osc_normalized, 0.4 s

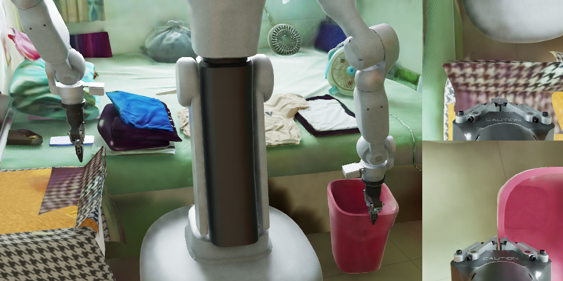R -116 -489 288, 7 -19 -98, 98 -16 10, 4. L 23 437 531, 0 0 -100, -100 1 0, 0. Camera -1239 250 1149, 90 -15 -42, -17 -99 0

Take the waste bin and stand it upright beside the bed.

[0.011, 0.021, -0.081, 0.002, -0.001, -0.005, 1.00, 0.000, 0.000, 0.000, 0.000, 0.000, 0.000, 1.00]
